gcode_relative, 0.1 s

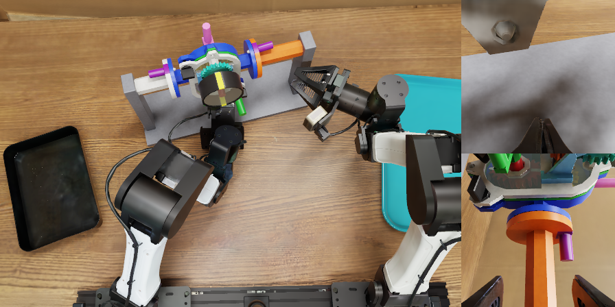R 444 -93 187, 47 88 1, -1 -1 100, 49. L 437 71 29, 91 -3 -40, -3 -100 0, 3. Camera 30 42 908, 33 2 -94, -2 -100 -2

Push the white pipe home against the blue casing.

T1 G91 G1 X0.0 Y0.0 Z0.0 A0.0 B0.0 C0.0 S49.7
T2 G91 G1 X1.6 Y0.3 Z0.3 A0.0 B0.0 C0.0 S3.2
